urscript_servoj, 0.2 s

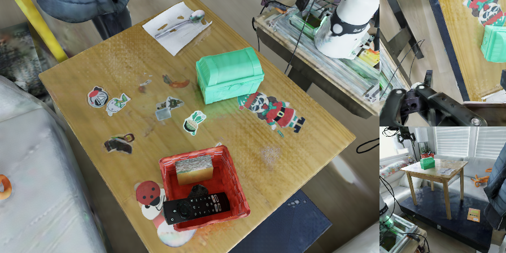R joints 1 -17 9 -111 -3 91 120, 445 62 219, -3 -10 -99, 94 -33 1, 87. Camera 893 242 548, -28 -35 -89, -78 62 0
servoj([0.0107, -0.3052, 0.1566, -1.9457, -0.0577, 1.5885, 2.0866])
rq_move(1)

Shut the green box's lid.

halt
